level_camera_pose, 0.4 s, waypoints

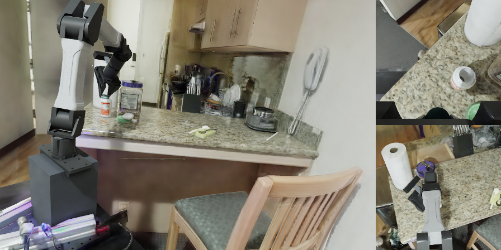R -345 223 1010, -50 78 37, 66 6 75, 36. Camera 351, 4 29 96, 99 -15 0
R414556502450578537566506575036

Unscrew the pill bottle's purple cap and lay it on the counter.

R416575503461578550580502560000
